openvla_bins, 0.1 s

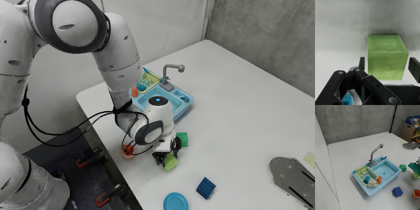R 54 252 827, 14 79 60, 80 -45 40, 72. Camera 828, 0 -67 -75

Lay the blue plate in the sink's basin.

128 127 127 128 128 128 208
